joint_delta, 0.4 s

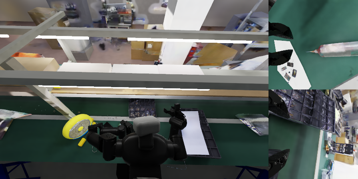R joints -4 -7 -16 -134 37 72 67, 483 -332 226, 78 22 -59, 27 -96 -1, 92. L joints -40 50 -87 -137 147 -45 75, 191 79 55, -15 -16 -98, 75 -66 -1, 32. Camera -111 77 1307, 62 -1 -78, 1 -100 2

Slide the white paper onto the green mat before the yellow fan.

L524452468496480477495499
